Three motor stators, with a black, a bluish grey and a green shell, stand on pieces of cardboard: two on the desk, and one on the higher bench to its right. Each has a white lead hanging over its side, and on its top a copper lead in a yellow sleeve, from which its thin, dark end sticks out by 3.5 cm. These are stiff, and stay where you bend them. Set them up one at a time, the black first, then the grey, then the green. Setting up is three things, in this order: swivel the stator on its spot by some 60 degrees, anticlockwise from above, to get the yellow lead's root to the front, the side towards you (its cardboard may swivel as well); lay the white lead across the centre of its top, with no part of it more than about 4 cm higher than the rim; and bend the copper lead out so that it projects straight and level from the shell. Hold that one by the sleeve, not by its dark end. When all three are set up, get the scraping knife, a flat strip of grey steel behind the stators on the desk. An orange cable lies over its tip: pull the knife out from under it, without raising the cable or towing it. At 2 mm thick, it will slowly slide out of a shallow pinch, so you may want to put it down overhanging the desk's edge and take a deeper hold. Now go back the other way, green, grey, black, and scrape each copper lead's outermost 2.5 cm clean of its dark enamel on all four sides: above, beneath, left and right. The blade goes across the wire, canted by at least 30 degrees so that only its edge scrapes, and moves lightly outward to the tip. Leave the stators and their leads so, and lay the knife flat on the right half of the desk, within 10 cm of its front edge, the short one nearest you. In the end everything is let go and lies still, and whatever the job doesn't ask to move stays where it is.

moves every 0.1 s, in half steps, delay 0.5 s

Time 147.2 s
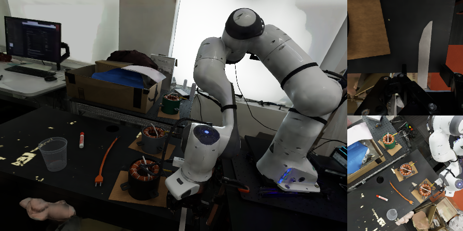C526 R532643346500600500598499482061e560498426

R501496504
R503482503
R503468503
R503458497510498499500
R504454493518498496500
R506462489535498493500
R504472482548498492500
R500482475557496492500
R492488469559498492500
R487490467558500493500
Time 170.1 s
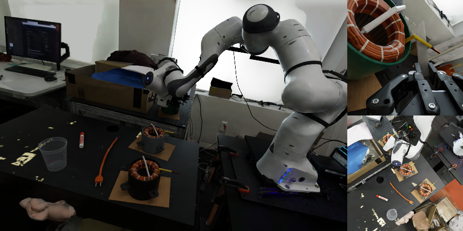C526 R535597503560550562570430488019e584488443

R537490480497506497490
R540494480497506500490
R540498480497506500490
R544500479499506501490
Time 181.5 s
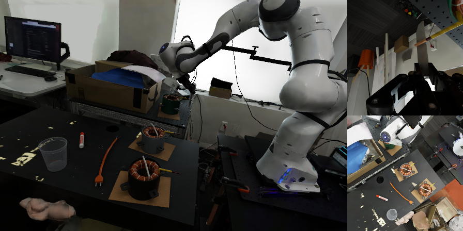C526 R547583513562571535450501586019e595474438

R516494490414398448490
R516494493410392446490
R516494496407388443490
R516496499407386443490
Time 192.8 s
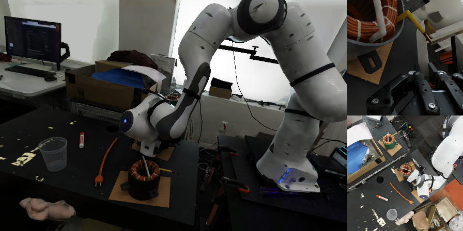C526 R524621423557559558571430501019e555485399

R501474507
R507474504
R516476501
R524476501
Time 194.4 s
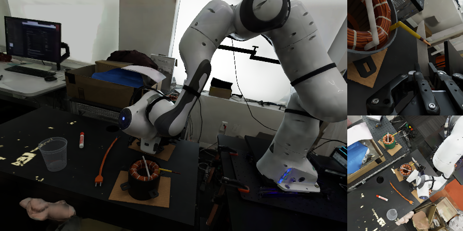C526 R525616424558556560569427502019e556483398

R527452518503502506490
R523436525501502507490
R521434527
R520436525
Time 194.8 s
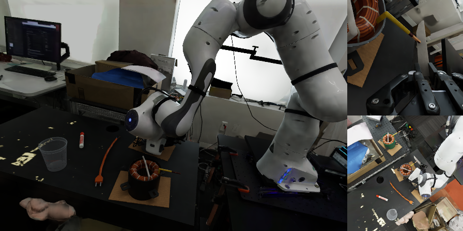C526 R531616424558555560568427501019e558480398

R516454516514514520490
R511472506531530534490
R510486499555554558490
R507494496572570575490
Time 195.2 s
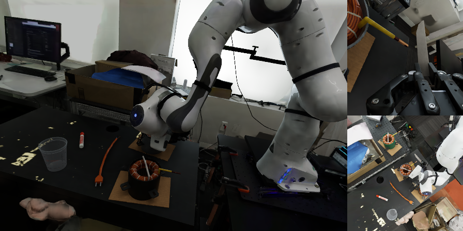C526 R534611426558555560569428500019e561476399

R506496497583580586490
R504494496589584592490
R504490496592588595490
R504488496592588595490
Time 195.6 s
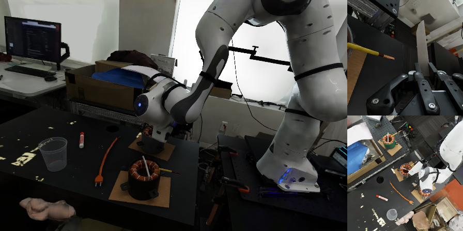C526 R536605429558556560576436487019e566471398

R504488496593590596490
R506490497593590596490
R506490497593590596490
R506492497593590596490
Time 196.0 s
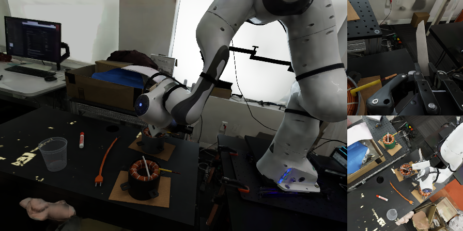C526 R536606429558556559578484439019e566470396

R506492497593590596490
R506492497593590596490
R506492497593590596490
R507492496593590596490
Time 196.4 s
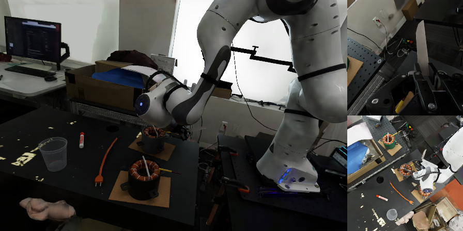C526 R536606429558556559536548420019e566469393

R508492497593590596490
R508492497593592596490
R508492497593592596490
R508492497593592596490
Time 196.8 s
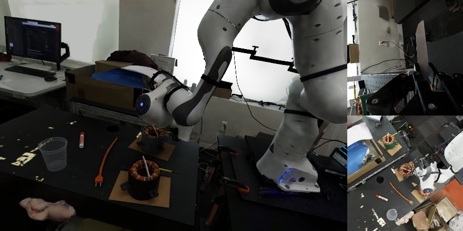C526 R535606429558556559472582450019e566469389

R507494496583580584490
R507496496572570572490
R507496496547546547490
R508498497527526527490
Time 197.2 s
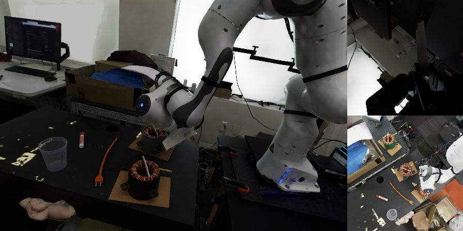C526 R535605429558556559425565511019e566469386

R508500497513512513490
R510500499507508507490
R508500497504504501490
R508500497
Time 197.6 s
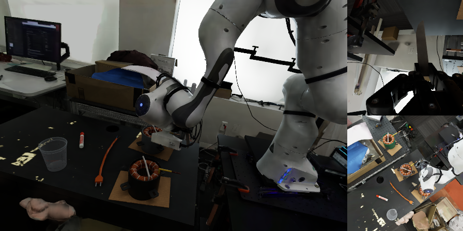C526 R535605429557556559421518559019e566469383

R506498497
R506498497
R504498499
hold
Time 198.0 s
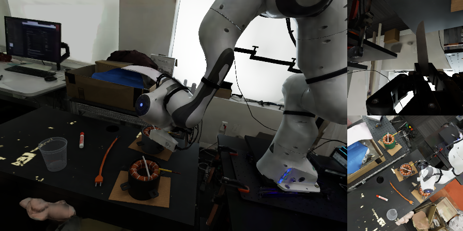C526 R535605429557557559425507566019e566469382

hold
hold
hold
R496496499496514510490
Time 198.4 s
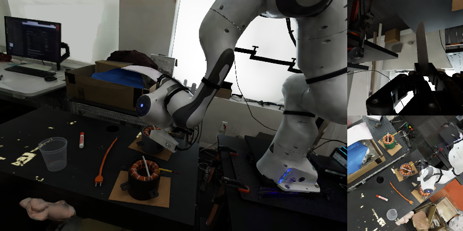C526 R536605429558556559426506567019e566469382

R493496496491526520490
R484494501487534527490
R476494507486538531490
R462496516487530527490
R449498520490522521490e499502507
R434502524494512514490e479518496
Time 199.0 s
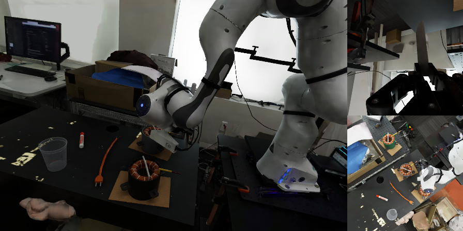C526 R537605428559557557428505569019e567468382

R421504525496504507490
R424508525
R432514525
R453516532
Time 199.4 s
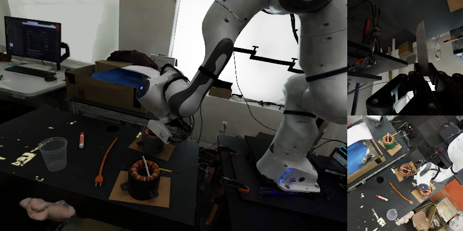C526 R535603428560567544440501580019e569466385

R469514537
R482510538
R489508540e476522493
R497508534e483518491
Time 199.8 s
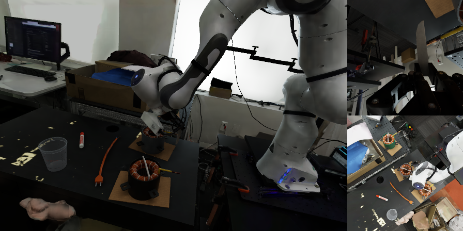C526 R527602431557572540444499583019e569466385

R500508528
R503510520
R510512516
R517512517
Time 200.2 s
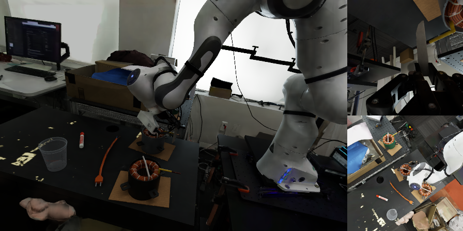C526 R523603434557572540444499583019e566469385

R523512517
R523510517
R524506516e507492490
R524504516e510490487
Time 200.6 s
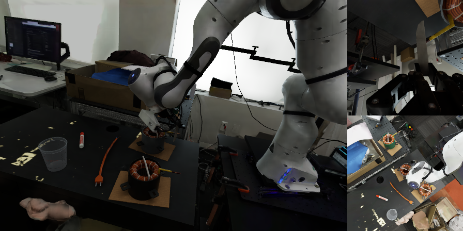C526 R525602436559571539445499583019e566469385

R525500514
R530500513
R533500513
R528500523497496503490
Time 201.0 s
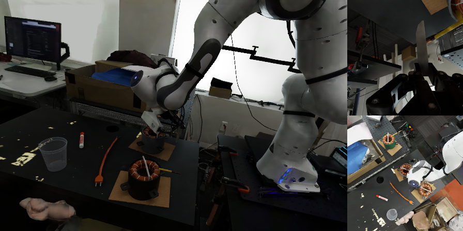C526 R528604437560570539445500584019e566469385

R523500531497494503490
R508498537497494503490
R497498540499492501490
R479498533499492501490e493506496
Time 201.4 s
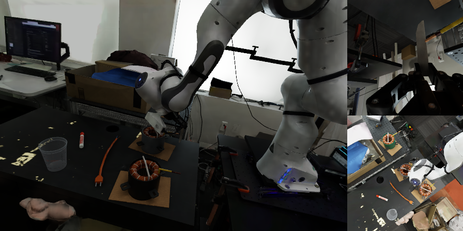C526 R532604438560569540445500584019e567468383

R462498527499492501490e486514491
R438498520500492503490
R417502513499492501490
R412506508500494500490
